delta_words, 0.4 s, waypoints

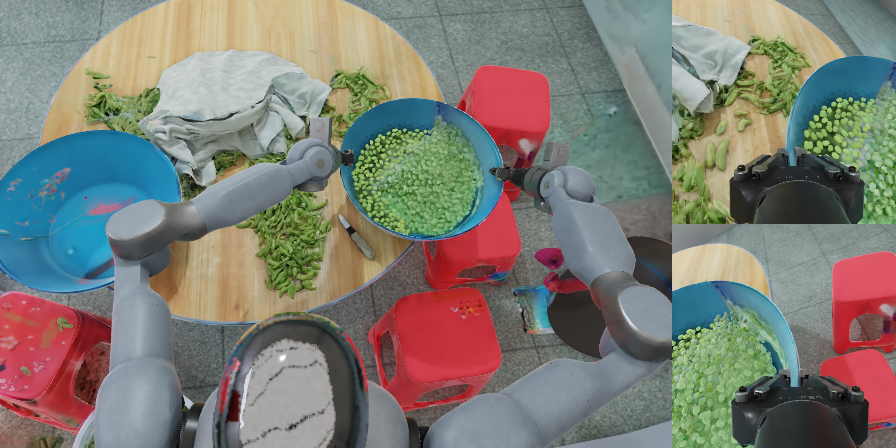R 433 1117 706, -22 76 62, 95 30 -3, 10. L 49 1100 736, 27 78 57, 96 -21 -17, 9. Camera 1206, 2 90 44, 100 -2 0

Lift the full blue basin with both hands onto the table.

R left 7 down 1 away 1 ccw 1 close 10 L left 6 down 3 away 3 ccw 1 close 9
